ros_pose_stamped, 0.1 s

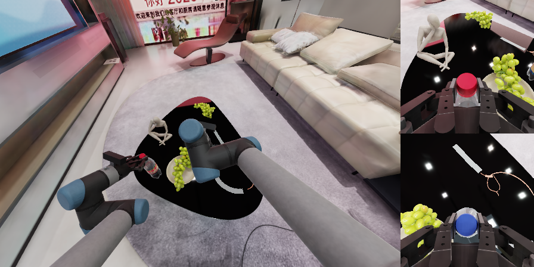R 606 -96 230, 37 -21 -91, -50 -87 0, 29. L 604 235 234, 71 -41 -57, -50 -87 0, 28. Camera 232 -45 781, 65 -5 -76, -16 -98 -8
right_pose: {position: {x: 0.6060, y: -0.0965, z: 0.2300}, orientation: {x: 0.943, y: -0.252, z: 0.210, w: 0.057}}
right_gripper: {position: 0.0287}
left_pose: {position: {x: 0.6043, y: 0.2350, z: 0.2341}, orientation: {x: 0.856, y: -0.230, z: 0.446, w: 0.119}}
left_gripper: {position: 0.0279}

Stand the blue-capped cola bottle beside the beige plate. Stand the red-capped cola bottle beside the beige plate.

right_pose: {position: {x: 0.6059, y: -0.0965, z: 0.2205}, orientation: {x: 0.943, y: -0.252, z: 0.208, w: 0.057}}
right_gripper: {position: 0.0004}
left_pose: {position: {x: 0.6049, y: 0.2354, z: 0.2261}, orientation: {x: 0.856, y: -0.231, z: 0.447, w: 0.119}}
left_gripper: {position: 0.0000}
